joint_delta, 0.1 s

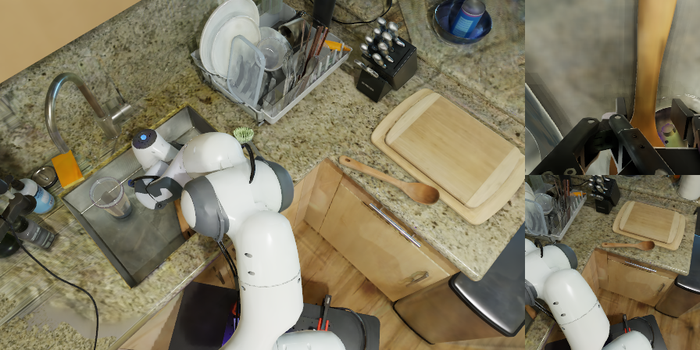R joints 18 51 26 -101 -35 143 26, 466 429 -117, -1 -2 -100, -61 80 -1, 48. Camera 1 32 1081, 44 8 -90, 18 -98 0

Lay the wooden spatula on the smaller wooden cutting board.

R510517488508493526515499
